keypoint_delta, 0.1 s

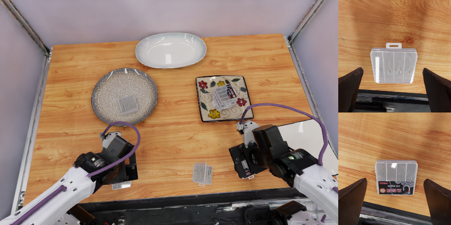R 278 756 142, -14 94 32, 92 1 39, 86. L -168 766 99, -5 97 24, 99 1 16, 86. Camera 795, 0 91 40, 100 0 0

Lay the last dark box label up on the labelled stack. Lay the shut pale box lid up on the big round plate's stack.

R501516498499502494508502495 L500509501504501497495499498
